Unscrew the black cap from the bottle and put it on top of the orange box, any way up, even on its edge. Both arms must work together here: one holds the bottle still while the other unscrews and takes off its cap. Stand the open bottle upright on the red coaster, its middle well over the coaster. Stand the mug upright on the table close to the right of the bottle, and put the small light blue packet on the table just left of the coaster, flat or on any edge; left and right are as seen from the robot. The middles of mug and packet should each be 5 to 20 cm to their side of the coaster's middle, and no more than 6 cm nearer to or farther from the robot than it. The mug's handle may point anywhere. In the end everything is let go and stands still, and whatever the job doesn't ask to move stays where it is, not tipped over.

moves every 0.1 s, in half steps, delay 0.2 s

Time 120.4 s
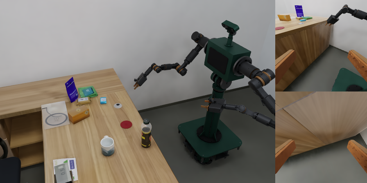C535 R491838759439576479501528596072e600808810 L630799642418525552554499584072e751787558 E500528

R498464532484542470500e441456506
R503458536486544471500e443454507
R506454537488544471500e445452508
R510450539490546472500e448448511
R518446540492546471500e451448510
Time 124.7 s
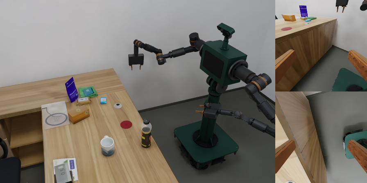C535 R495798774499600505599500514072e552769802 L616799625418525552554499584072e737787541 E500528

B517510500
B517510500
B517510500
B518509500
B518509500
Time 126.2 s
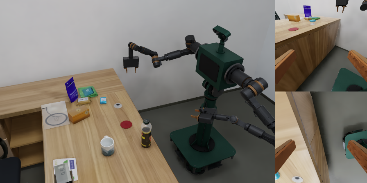C535 R483798760499600505599500514072e540769787 L604799611418525552554499584072e726787527 E500528

B517510500
B517510500
B517510500
B518510500
B518510500
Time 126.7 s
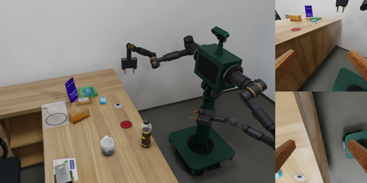C535 R480798755499600505599500514072e536769783 L600799606418525552554499584072e722787523 E500528

B518510500
B518510500
B517509500
B517509500
B517509500
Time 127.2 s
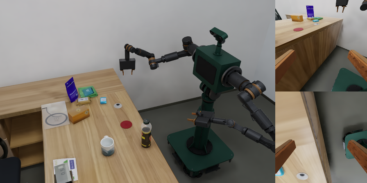C535 R476798751499600505599500514072e532769778 L596799601418525552554499584072e718787518 E500528

B517510500
B518510500
B518510500
B518510500
B518510500
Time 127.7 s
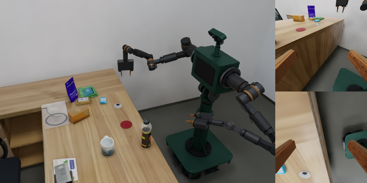C535 R472798746499600505599500514072e528769773 L593799597418525552554499584072e714787513 E500528

B517510500
B517510500
B517510500
B518510500
B518510500
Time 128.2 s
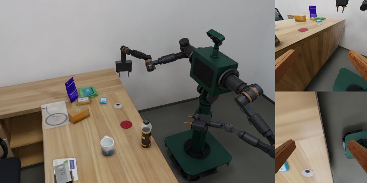C535 R468798741499600505599500514072e525769769 L589799592418525552554499584072e710787508 E500528

B518510500
B518510500
B517510500
B517510500
B517510500
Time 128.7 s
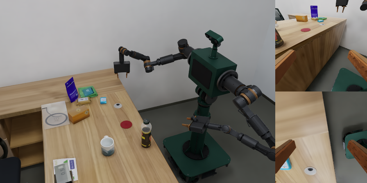C535 R464798737499600505599500514072e521769764 L585799587418525552554499584072e706787504 E500528

B518509500
B518509500
B518509500
B518510500
B517510500
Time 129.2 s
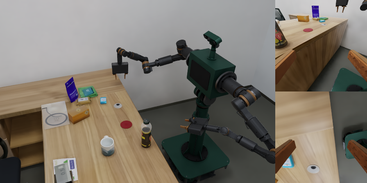C535 R460798732499600505599500514072e517769759 L581799583418525552554499584072e702787499 E500528

B517510500
B517510500
B517510500
B518510500
B518510500
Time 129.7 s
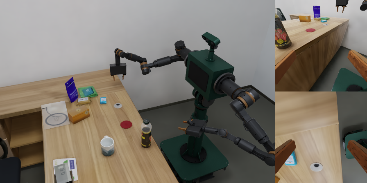C535 R456798727499600505599500514072e513769754 L577799578418525552554499584072e698787494 E500528

B518510500
B518510500
B518510500
B517510500
B517510500
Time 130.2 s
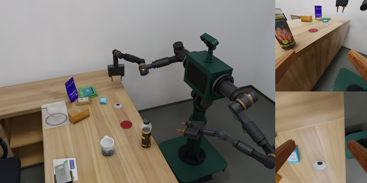C535 R452798722499600505599500514072e509769750 L573799573418525552554499584072e695787490 E500528

B517510500
B518510500
B518509500
B518509500
B518510500
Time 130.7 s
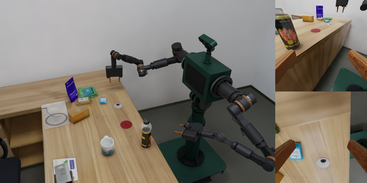C535 R449798718499600505599500514072e505769745 L569799568418525552554499584072e691787485 E500528

B517510500
B517510500
B517510500
B517510500
B518510500
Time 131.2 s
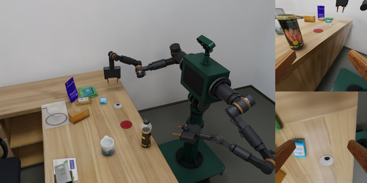C535 R445798713499600505599500514072e501769740 L565799564418525552554499584072e687787480 E500528

B518510500
B518510500
B518510500
B517510500
B517510500
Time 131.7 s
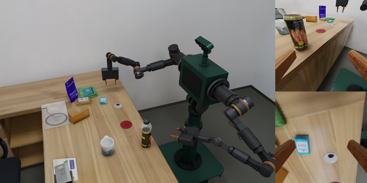C535 R441798708499600505599500514072e497769736 L562799559418525552554499584072e683787475 E500528

B517509500
B518509500
B518509500
B518510500
B518510500
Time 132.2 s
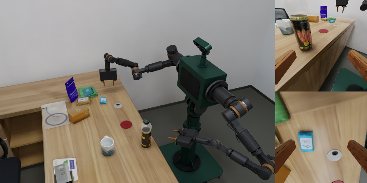C535 R437798704499600505599500514072e494769731 L558799554418525552554499584072e679787471 E500528

B517510500
B517510500
B517510500
B518510500
B518510500
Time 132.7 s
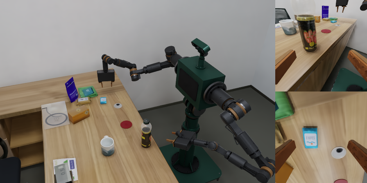C535 R433798699499600505599500514072e490769726 L554799550418525552554499584072e675787466 E500528

B518510500
B518510500
B517510500
B517510499
B517510500
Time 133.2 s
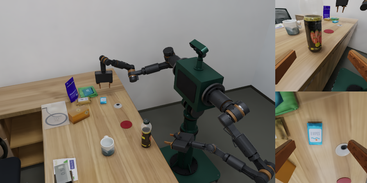C535 R429798694499600505599500514072e486769721 L550799545418525552554499584072e671787461 E500528

B518510500
B518510500
B513507500
B509505500
B505503500
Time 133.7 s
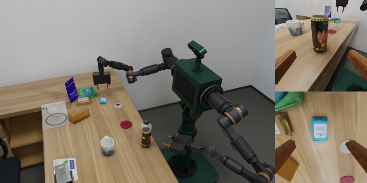C535 R425798690499600505599500514072e482769717 L546799540418525552554499584072e668787457 E500528

hold
hold
hold
hold
E500599
E500599
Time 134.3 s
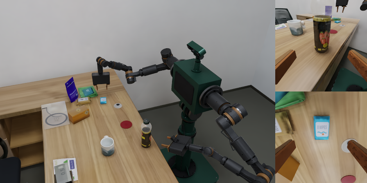C535 R425798689499600505599500514072e481769716 L545799539418525552554499584072e667787456 E500532

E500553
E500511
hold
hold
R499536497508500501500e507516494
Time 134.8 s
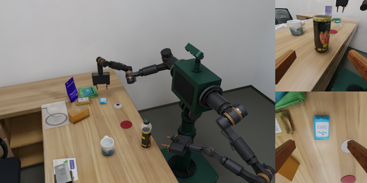C535 R425798689499600505599500514072e482771716 L545799539418525552554499584072e667787456 E500548

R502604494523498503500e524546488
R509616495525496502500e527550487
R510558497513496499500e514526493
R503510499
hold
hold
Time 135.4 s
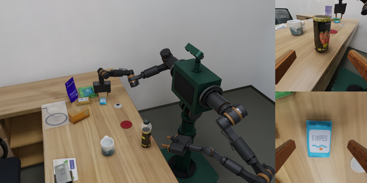C535 R425815688497598519599500515072e486777714 L545799539418525552554499584072e667787456 E500548

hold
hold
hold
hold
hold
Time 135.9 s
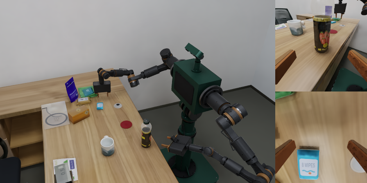C535 R425815688497598519599500515072e485777714 L545799539418525552554499584072e667787456 E500548

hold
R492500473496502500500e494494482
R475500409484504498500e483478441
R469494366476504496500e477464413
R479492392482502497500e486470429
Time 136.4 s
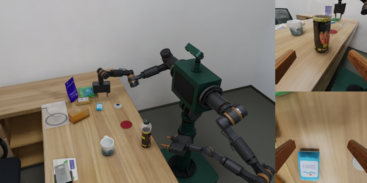C535 R423815681498599513599500513072e484775710 L545799540419525553554499584072e667787456 E500548

R491496453494500500500e493486469
R499498491
hold
hold
hold
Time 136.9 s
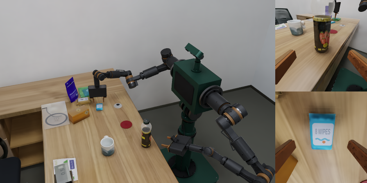C535 R419814665498600505599501513072e482771699 L545799539418525552554499584072e667787456 E500548

R500512500
R500524500
R502528501
R502528501
R502518501
R502518501499500497495
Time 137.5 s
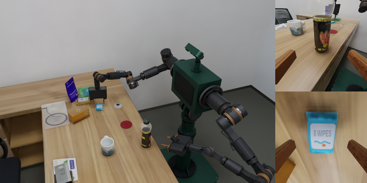C535 R420819665498600505599501513072e483773700 L545799539418525552554499584072e667787456 E500548

R500524500499500497495
R502516501
R502514501
R500518500
R500520500e510516491
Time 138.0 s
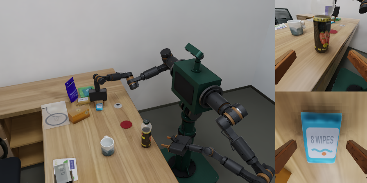C535 R420824665500600504599500513068e484775699 L545799539418525552554499584072e667787456 E500548

R500522500e510516491
R503512497
hold
R500500500500500500460
R500500500500500500460
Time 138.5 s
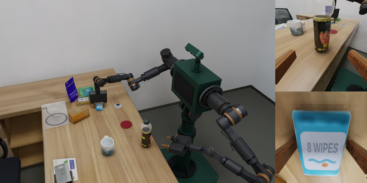C535 R420828666500600505599500513068e485777698 L545799539418525552554499584072e667787456 E500548

R500500500500500500460
R500500500500500500460
R500500500500500500460
R499500502500500500460
hold
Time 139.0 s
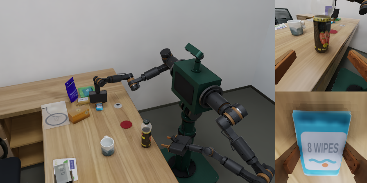C535 R420828666500600505599500513047e485777698 L545799539418525552554499584072e667787456 E500548

R500488500
R500476500
R500474500
R498472499
R498482499
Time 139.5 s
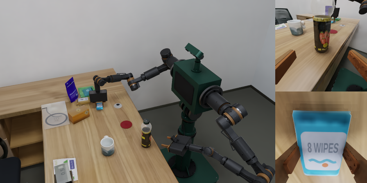C535 R420824665500600505599499513047e484776698 L545799539418525552554499584072e667787456 E500548

R500482500
R499476502
R497472501
R500472500
R500482500
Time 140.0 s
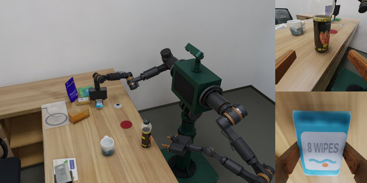C535 R420818665500600505599499513048e483774698 L545799539418525552554499584072e667787456 E500548

R498494499
hold
hold
hold
hold
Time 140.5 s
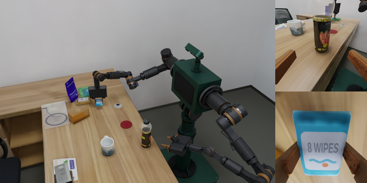C535 R420816665500600505599499513048e483773695 L545799539418525552554499584072e667787456 E500548

R508502480502490501490e503504493
R534510423502464501490e511512463
R574516353502434501490e523518429
R616520301503410499490e536522402
R654518275501394498490e549520386
R687514274499390497490e561518382
R705506298498392499490e569514390
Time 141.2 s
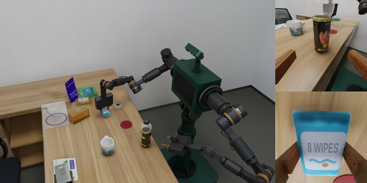C535 R444819625496600505569499572047e491776680 L545799540419525553554499584072e666787456 E500548

R700498337497402501490e569510405
R665494381497424501490e558504426
R601494433498456499490e535500456
R538496476500484500490e513500484
R508498497
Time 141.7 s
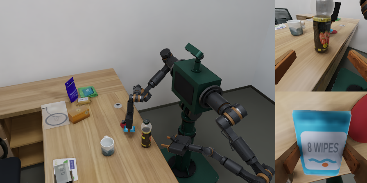C535 R489819586495600499497501600047e504779658 L545799540419525552554499584072e666787456 E500548

R500500500
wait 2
R501512498
R501524498498502499490
R500520500
R499520502
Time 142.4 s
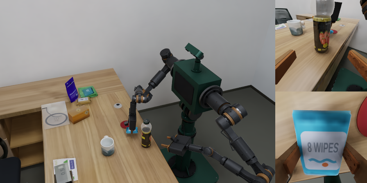C535 R490821586495600499496501600047e506780656 L545799540419525552554499584072e666787456 E500548

R500524500
R500522500e517516496
R500516500e517514496
R503508499
hold
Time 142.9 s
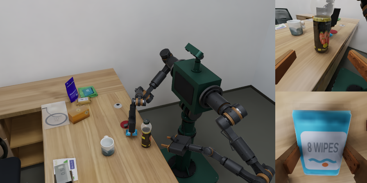C535 R490827586494600499497501600047e508783657 L545799540419525552554499584072e666787456 E500548

R499500502500500500515
R500500500500500500515
R500500500500500500511
hold
hold
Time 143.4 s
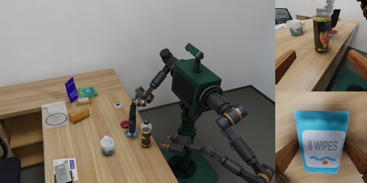C535 R490827586495600499497501600061e509783657 L545799540419525552554499584072e666787456 E500548

hold
R500488500
R500476500
R498472499
R498472499
R501478498
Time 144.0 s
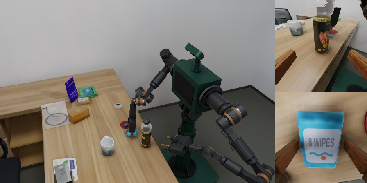C535 R490824586495600500497500600061e509782656 L545799540419525552554499584072e666787456 E500548

R501476498e510498487
R500472500e511496485
R503474499
R501474498
R501476498
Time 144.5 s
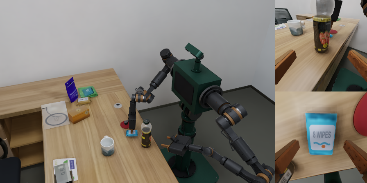C535 R490817586495600500497500600061e509780654 L545799540419525552554499584072e666787456 E500548

R500488500
hold
hold
hold
R496498490497496501500e499496497
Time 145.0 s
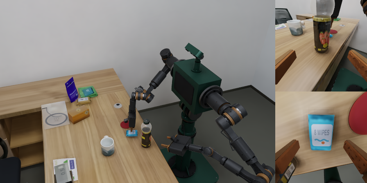C535 R490814586495600499497501600061e508778653 L545799540419525552554499584072e666787456 E500548

R483492467491486505500e496490494
R467482443484476513500e496482490
R454472423479468520500e493476486
R446462411479462524500e492468484
R440452409479460530500e492466482
R442446414480460533500e493470484
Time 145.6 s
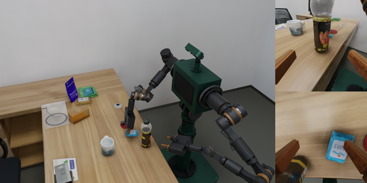C535 R480808569484597481470514594061e507774650 L545799540419525552554499584072e666787456 E500548

R451448424483464530500e495472487
R462458444490474524500e496476488
R477474467496484516500e499484493
R492490488498494506500e499496497
hold
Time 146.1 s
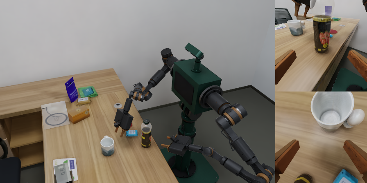C535 R468796551469587461441514579061e505767647 L545799540419525552554499584072e666787456 E500548

hold
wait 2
R494502493498496504500e502502501
R481512473497486514500e504508500
R468520452494476526500e508514501
R464524446492472531500e510518502
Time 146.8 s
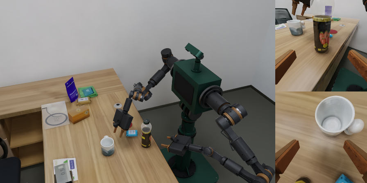C535 R466796547466584457435512575061e506767647 L545799540419525552554499584072e666787456 E500548

R469522453495474528500e510518502
R481516473499482519500e508512501
R495506491499494508500e503506503
hold
hold
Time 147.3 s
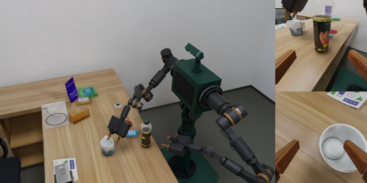C535 R459800537459574447421500561061e508770647 L545799540419525552554499584072e666787456 E500548

hold
hold
R498512499501500498475
R494524498501500498475
R494524498500500500484
R497520497500500500494
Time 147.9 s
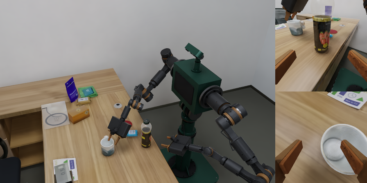C535 R458802537459574447421500561042e508771647 L545799540419525552554499584072e666787456 E500548

R497518497
R497518497
R499518497e515512495
R499518497e515512495
R500518496
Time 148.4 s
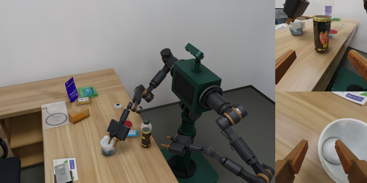C535 R457807536459574447421500561037e510772647 L545799540419525552554499584072e666787456 E500548

R498508499
hold
R500500500500500500463
R500500500500500500463
R500500500500500500472
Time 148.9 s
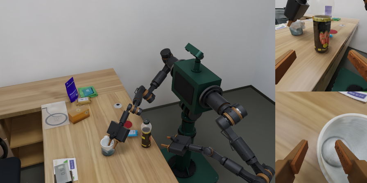C535 R457809536459574447421500561027e511773646 L545799540419525552554499584072e666787456 E500548

R500500500500500500484
R500500500500500500493
R501500498500500500493
R500500500500500500493
R500488500
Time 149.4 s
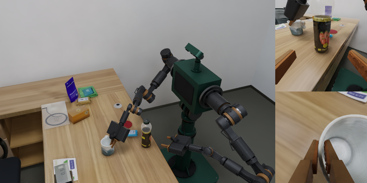C535 R457809536459574447421500561007e511773646 L545799540419525552554499584072e666787456 E500548

R500476500
R502474501
R498472499
R499474497
R501472498
R501470498
